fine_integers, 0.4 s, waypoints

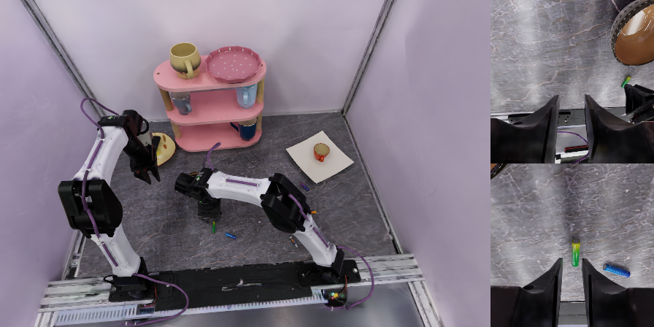R 206 78 43, 18 0 -98, -4 -100 -1, 21. L 322 268 158, 4 -13 -99, 15 -98 13, 26. Camera -176 -25 925, 57 -3 -82, -7 -100 -1
20612,7778,4325,-31246,660,-2757,2087,32200,26769,15822,29990,2329,509,2609

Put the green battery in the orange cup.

20212,7344,1893,-31383,820,-2599,2224,32197,26769,15767,30082,2340,602,2644
